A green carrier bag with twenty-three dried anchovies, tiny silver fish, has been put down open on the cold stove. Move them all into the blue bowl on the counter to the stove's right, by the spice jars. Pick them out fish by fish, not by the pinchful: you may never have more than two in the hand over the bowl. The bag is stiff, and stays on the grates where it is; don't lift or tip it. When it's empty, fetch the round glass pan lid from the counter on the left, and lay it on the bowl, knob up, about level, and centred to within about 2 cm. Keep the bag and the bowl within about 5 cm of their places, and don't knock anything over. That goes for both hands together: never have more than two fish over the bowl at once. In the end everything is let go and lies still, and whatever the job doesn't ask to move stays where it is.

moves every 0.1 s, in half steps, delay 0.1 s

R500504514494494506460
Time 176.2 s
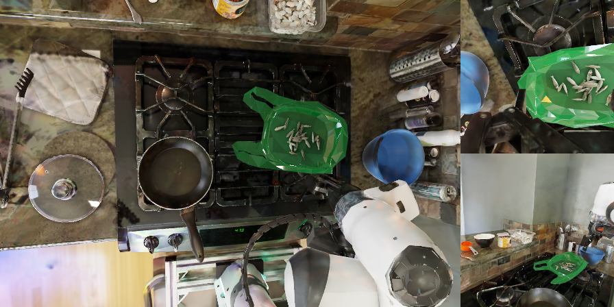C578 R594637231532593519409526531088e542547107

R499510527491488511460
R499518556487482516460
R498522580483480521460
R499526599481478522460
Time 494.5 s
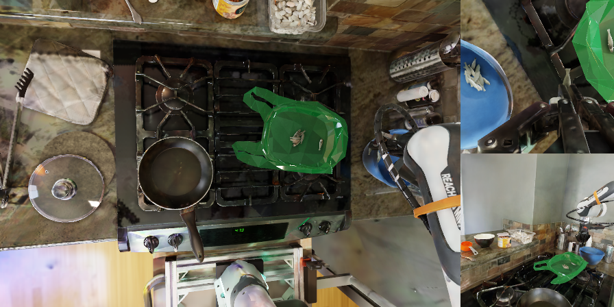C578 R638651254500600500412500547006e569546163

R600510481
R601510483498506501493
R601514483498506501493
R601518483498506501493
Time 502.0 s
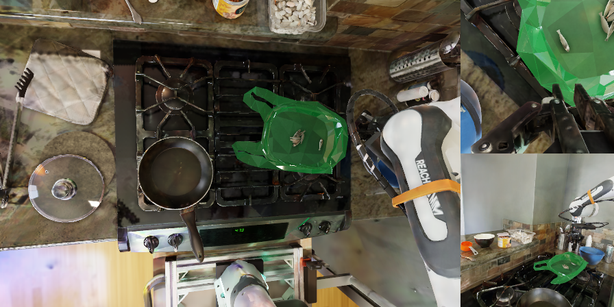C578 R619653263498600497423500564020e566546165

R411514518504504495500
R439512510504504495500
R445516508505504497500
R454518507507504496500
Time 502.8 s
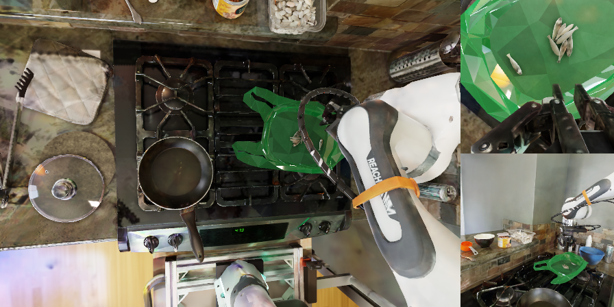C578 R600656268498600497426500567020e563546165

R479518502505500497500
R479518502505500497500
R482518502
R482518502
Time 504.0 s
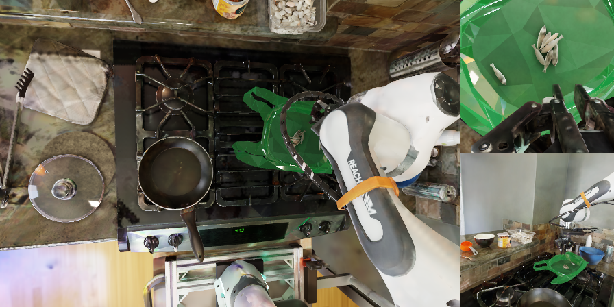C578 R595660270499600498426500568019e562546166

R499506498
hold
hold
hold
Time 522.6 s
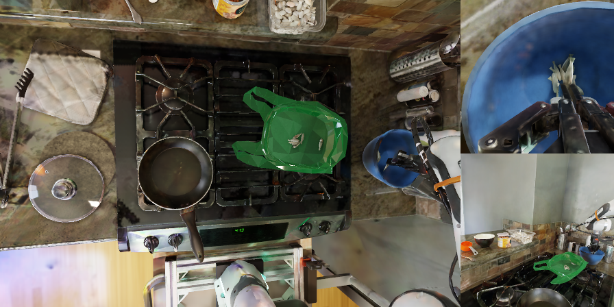C578 R678678242498600499410498544006e592563177

R514536510
R514534510
R513534508
R511532509
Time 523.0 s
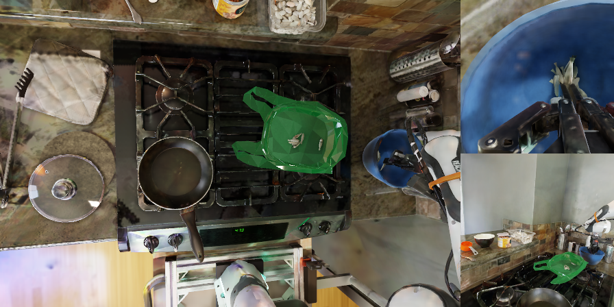C578 R678682242498600499410499544006e593564178

R511526509
R511522509
R511518509502498496514
R512516507502498496514
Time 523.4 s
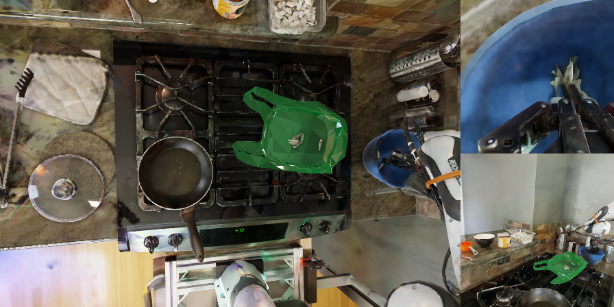C578 R678683242498600499410499544006e593565178

R512516507502498496514
R512516507502500496505
R509514506
R506510506
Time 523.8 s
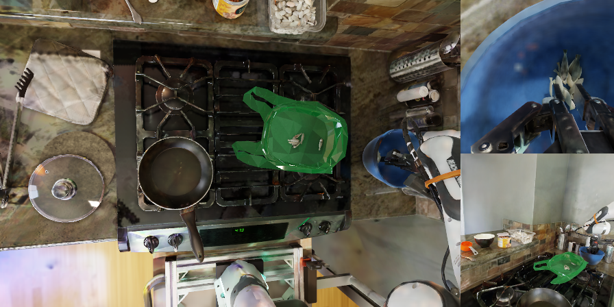C578 R679684242499600499410499544020e594565179

R503506505
hold
R501496502
R503496501
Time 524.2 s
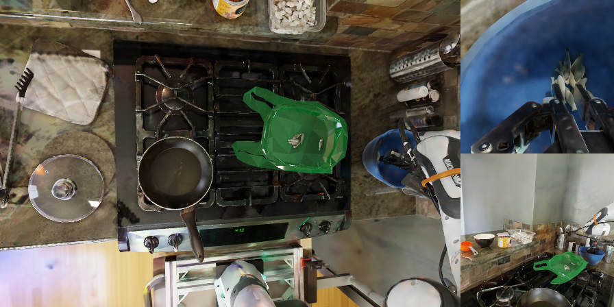C578 R679686243499600500410500544020e594566179

R503496501
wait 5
R497486499
R497470499
R496430498
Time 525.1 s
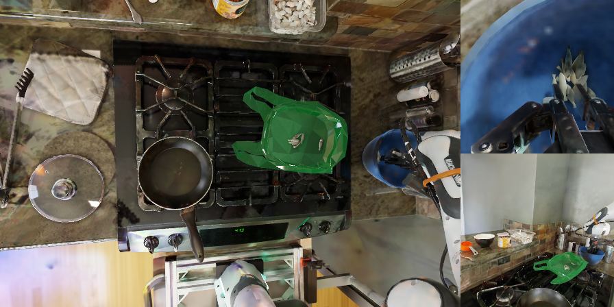C578 R680685243500600500410500544020e594565179

R492394496
R482364495498498501500
R471352493
R454368492496496501500
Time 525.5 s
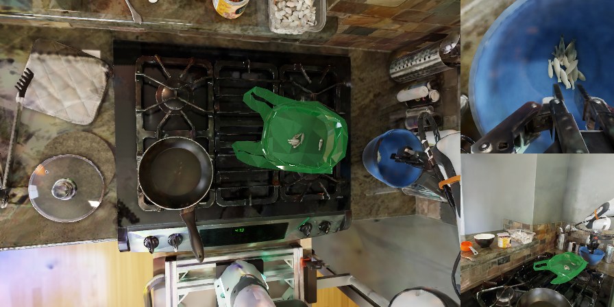C578 R680672245499600502410499543020e592562176

R439392495494494499500
R423424501492492498500
R410446502492492498500
R400468502492492498500
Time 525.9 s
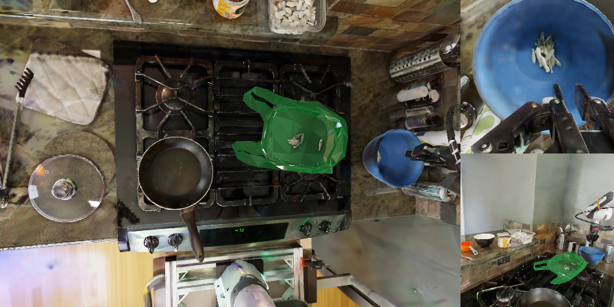C578 R674655248499600503408498540020e586556172

R393480499493492497500
R391490496493492497500
R391494496493492497500
R392496497495492496500
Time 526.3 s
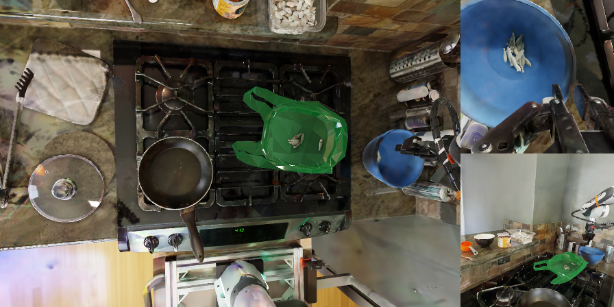C578 R660653252498600501407497536020e580552170

R395498498497492495500
R398500499497492492500
R401500499497492492500
R401500499497494492500
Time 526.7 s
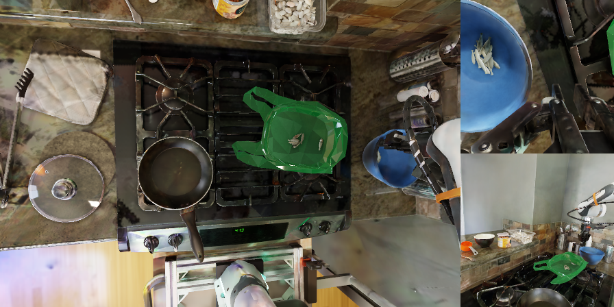C578 R645652256497600500405497531020e574549167

R402500501498494494500
R403500502500492493500
R405500501500492493500
R405502501499492491500
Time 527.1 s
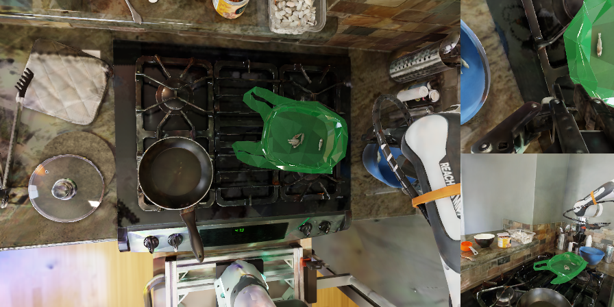C578 R630653260496600500404496527020e570547165

R405502501499492491500
R406506503499492491500
R407510502500492493500
R416516501500494493500
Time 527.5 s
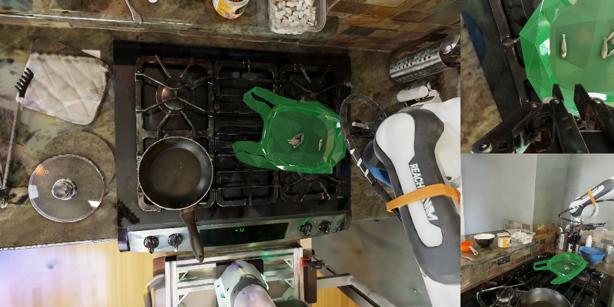C578 R615653264497600500403497522020e566546163

R427520498500494493500
R442520496500496493500
R464514490500498493500
R473512489500498493500
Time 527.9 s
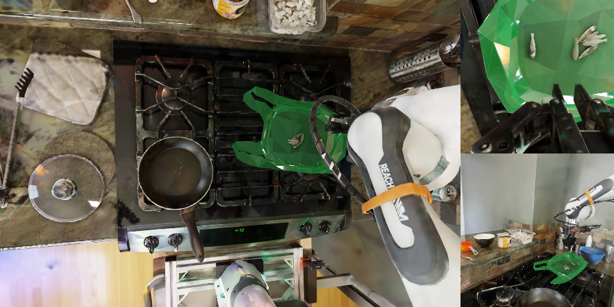C578 R604656266496600500402496519020e563545163

R478512488500498493500
R478514488500498493500
R478514488500498493500
R481514489500498493500
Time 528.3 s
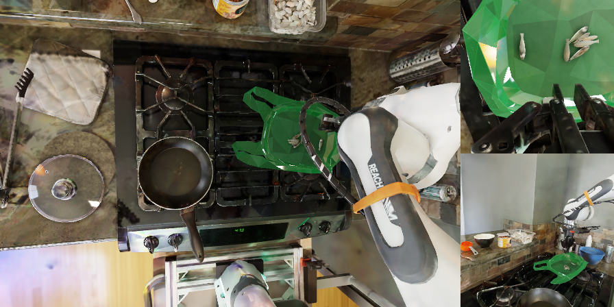C578 R600658267496600500402496518020e563545163

R483514489500498493500
R484514491500498493500
R484514491500498493500
R489512491500498493500
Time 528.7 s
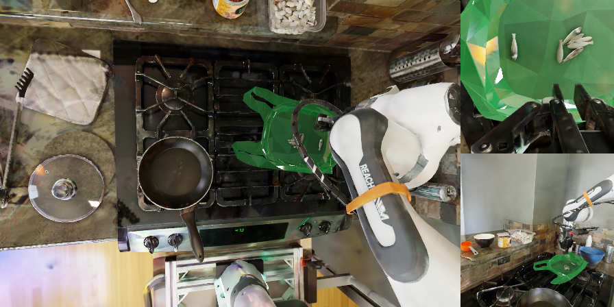C578 R597659267496600500401496517020e562545164

R493510490500500493500
R498508489499500491500
R499506488499500491500
R499506488500500493500
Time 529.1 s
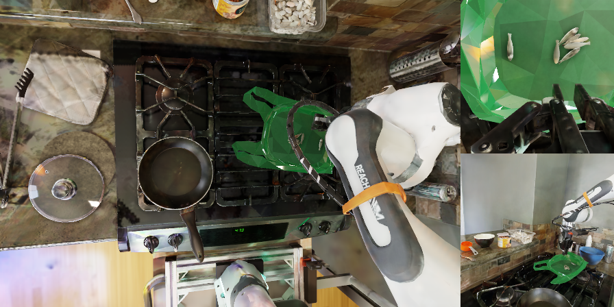C578 R596660267497600500401497516020e562545164

R499506488500500493500
R499504488
R501500490
R500496493
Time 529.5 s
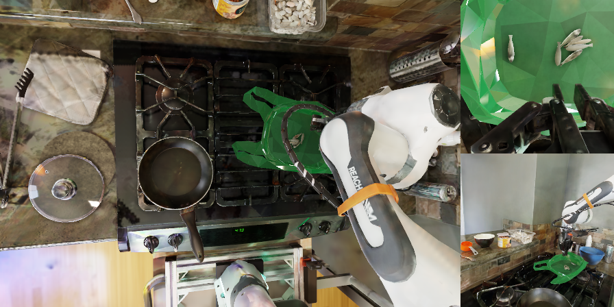C578 R596661267499600500401499516020e562545164

R501494494
R502494496
hold
hold
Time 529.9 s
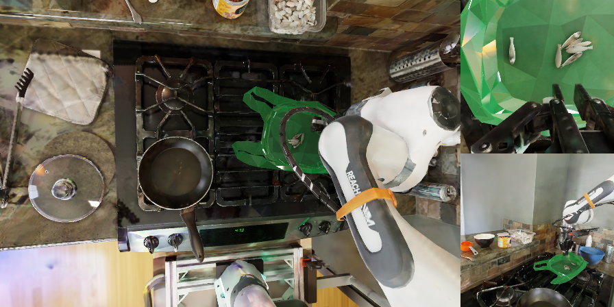C578 R596660266500600500401500516020e561545162

hold
R499504503
hold
hold
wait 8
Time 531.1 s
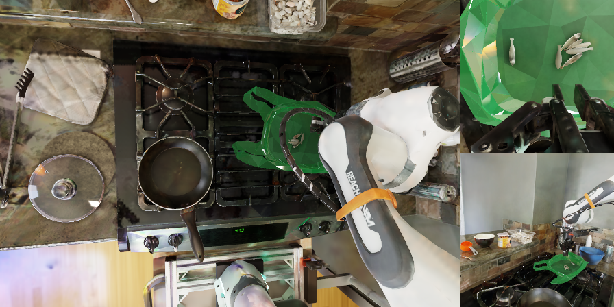C578 R596660266500600500401500516020e561545162

R501498504
R502498503
R502498503
R501510504
R502524506
R502550506
R501568504
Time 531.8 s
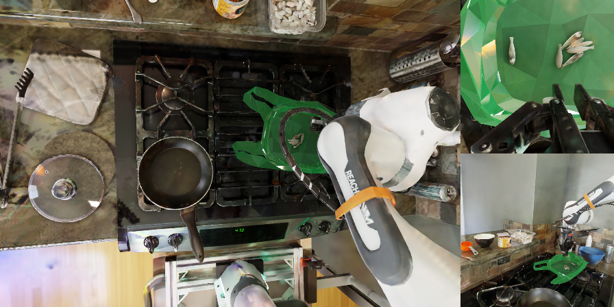C578 R596662266500600500401500516020e562545164

R500558500
R499548496
R498532494
R498532494
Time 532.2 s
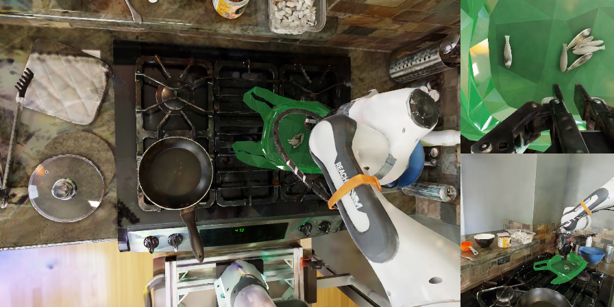C578 R597670268500600500401500516020e564547168

R499536491
R498532489
R498522489
R499510491
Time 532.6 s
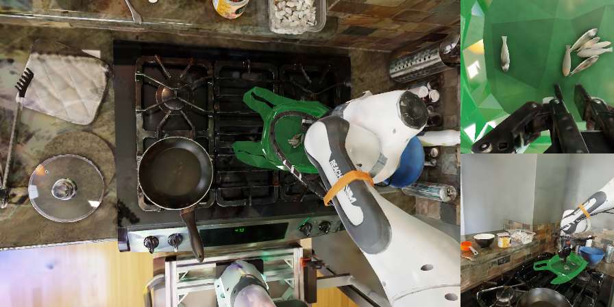C578 R597675268500600500401500516020e565548170

R499502491
R499500491
R499504491
R497506492
